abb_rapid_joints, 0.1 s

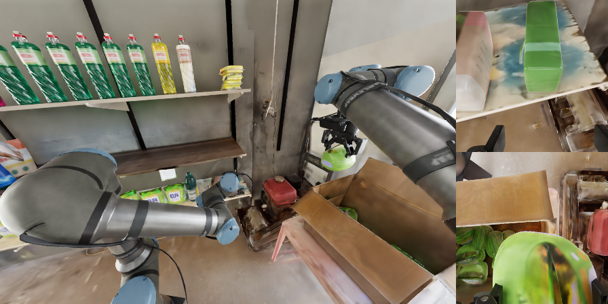R joints -85 -85 -72 -113 88 251, 430 -403 478, 0 0 -100, 91 41 0, 75. L joints 34 -90 127 -146 -58 -57, 497 61 180, 62 6 -79, 10 -99 1, 87. Camera -101 -26 761, 89 14 -43, 12 -99 -7
T_ROB_R: MoveAbsJ [-84.6,-84.6,-72.5,-113.3,88.4,251.4], vmax, fine, tool0;
T_ROB_R: g_MoveTo 75.2;
T_ROB_L: MoveAbsJ [33.5,-90.3,127.3,-145.7,-57.5,-57.0], vmax, fine, tool0;
T_ROB_L: g_MoveTo 86.9;

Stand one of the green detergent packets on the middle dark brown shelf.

T_ROB_R: g_MoveTo 36.0;
T_ROB_L: MoveAbsJ [32.1,-89.2,125.0,-150.4,-60.2,-51.5], vmax, fine, tool0;
T_ROB_L: g_MoveTo 87.3;
